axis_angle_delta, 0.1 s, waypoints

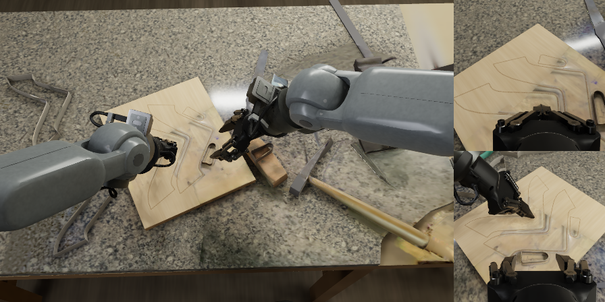R 551 -38 78, 26 51 -82, 89 -46 0, 68. L 600 68 26, 51 -26 -82, -45 -89 0, 0. Camera 119 26 856, 46 -9 -88, -19 -98 0

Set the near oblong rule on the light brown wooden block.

right position: 0.5 1.0 -1.8; rotation: -0.16 0.90 0.41 0.2; gripper: 6.9
left position: 0.0 0.0 -0.3; rotation: 0.29 0.96 0.00 0.1
